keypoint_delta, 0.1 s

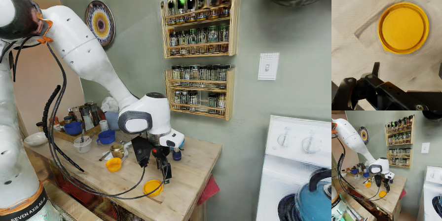R -51 495 550, -1 100 1, -32 -2 95, 87. Camera 540, -3 36 93, 100 8 0

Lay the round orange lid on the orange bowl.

R511521500503499491503502501
